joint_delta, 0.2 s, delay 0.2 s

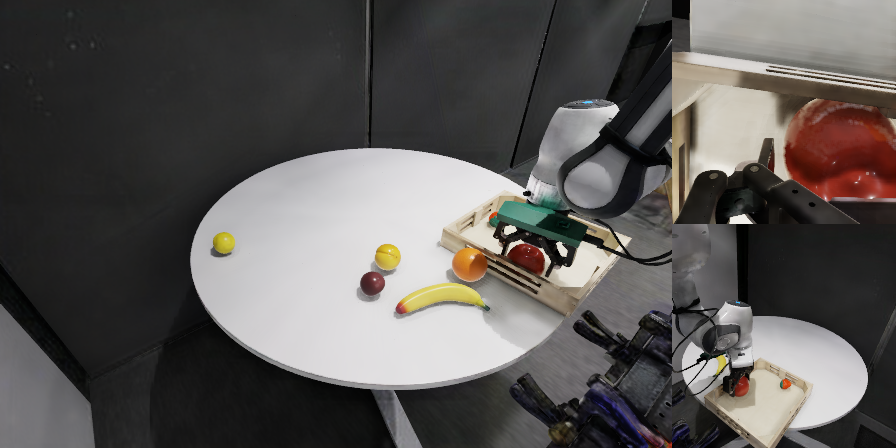R joints -26 23 9 -146 -15 169 77, 425 -105 27, 0 1 -100, 98 19 0, 88. Camera 207 530 533, 68 -46 -57, -58 -81 -4

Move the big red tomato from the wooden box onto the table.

R511500494501501499504460
